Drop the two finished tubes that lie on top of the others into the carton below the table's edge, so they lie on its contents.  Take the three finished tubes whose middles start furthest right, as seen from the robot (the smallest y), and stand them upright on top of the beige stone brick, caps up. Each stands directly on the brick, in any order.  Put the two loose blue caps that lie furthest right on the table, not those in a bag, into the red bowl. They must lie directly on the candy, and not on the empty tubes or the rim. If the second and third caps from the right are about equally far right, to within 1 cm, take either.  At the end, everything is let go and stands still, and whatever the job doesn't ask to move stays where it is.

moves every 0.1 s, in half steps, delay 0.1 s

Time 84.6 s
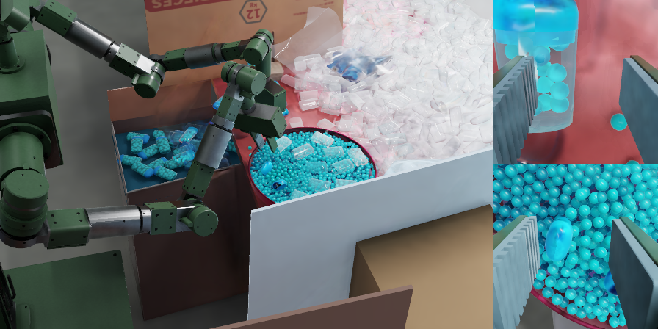C542 R516834633531593518584482449033e470823565 L513859688500600500560500420042e438819701

L494484521e501496536
L495484524
L496490512
L500498503
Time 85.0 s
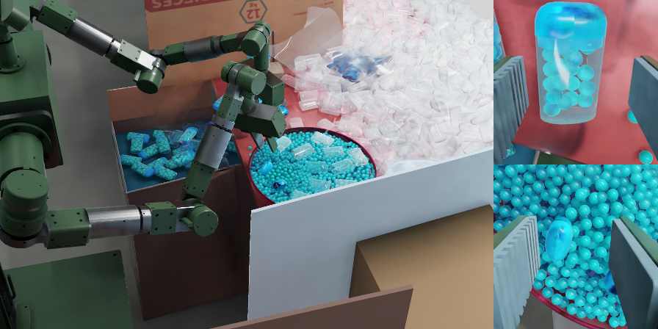C542 R516834633531593518584482449033e470823565 L512855692500600500560500420048e438818706

hold
hold
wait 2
L504510505500504500500
L507520510500508500500
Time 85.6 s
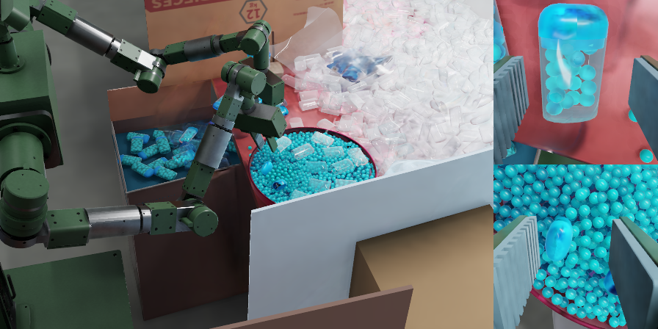C542 R516834633531593518584482449033e470823565 L513855692500600500560500420048e439818706

L504514508
L502516504500502500500
L503524502
L500528503e495508516
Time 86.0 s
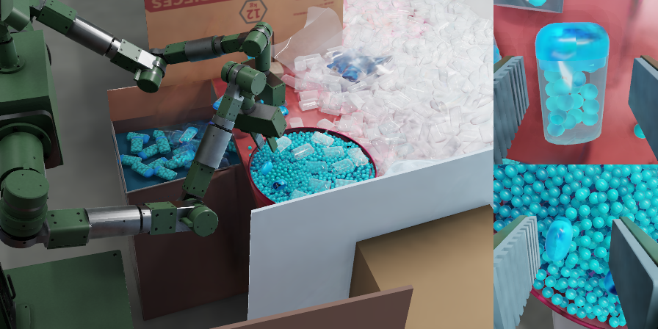C542 R516834633531593518584482449033e470823565 L514858693501600500557499418048e438818708

L499528502e495510516
L500518503
L500512500
L500510500
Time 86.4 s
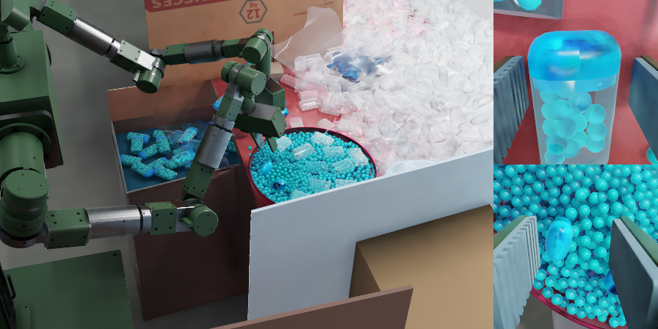C542 R516834633531593518584482449033e470823565 L514863693501600500557500418048e437820709

L500508500500502500462
L500502500500502500462
L500500500500500500474
L500500500500500500475
